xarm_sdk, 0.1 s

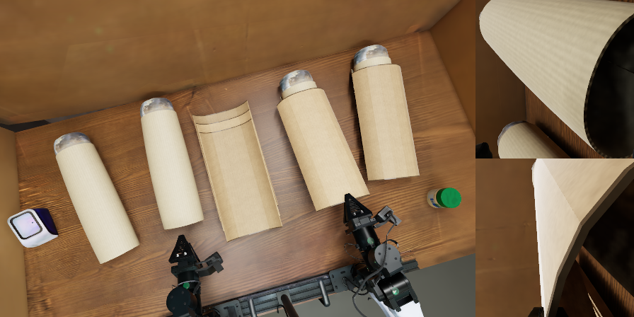R 248 -238 177, 97 1 -25, -25 0 -97, 4. L 252 247 151, 89 -6 -46, -46 -1 -89, 60. Camera 313 70 1034, 15 -4 -99, -28 -96 0
right.set_servo_cartesian([247.7, -237.7, 177.4, -104.7, 0.0, -89.3])
right.set_gripper_position(30)
left.set_servo_cartesian([252.2, 247.4, 150.6, -117.5, -2.1, -92.5])
left.set_gripper_position(497)

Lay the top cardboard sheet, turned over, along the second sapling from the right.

right.set_servo_cartesian([247.2, -236.8, 174.3, -105.3, -0.1, -88.9])
right.set_gripper_position(4)
left.set_servo_cartesian([251.6, 255.5, 131.4, -118.6, -0.4, -91.0])
left.set_gripper_position(501)
